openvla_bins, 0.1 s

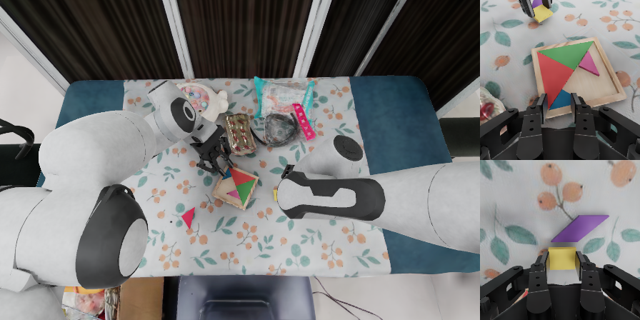R 136 106 839, -28 40 87, 5 91 -41, 32. L -49 26 877, 52 67 53, -60 73 -33, 30. Camera 840, 0 -41 -91

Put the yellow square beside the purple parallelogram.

128 128 128 128 128 128 0 128 128 128 128 128 128 91
